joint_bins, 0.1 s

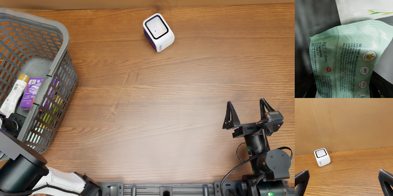R joints 4 0 1 -1 -3 10, 242 -226 213, 99 12 3, 12 -98 -16, 101. L joints 52 103 63 -45 -1 -15, 200 506 41, 4 7 -100, 92 -40 1, 69. Camera 19 47 907, 34 2 -94, -1 -100 -3

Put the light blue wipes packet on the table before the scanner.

128 128 128 128 128 128 254 128 126 127 129 128 128 163
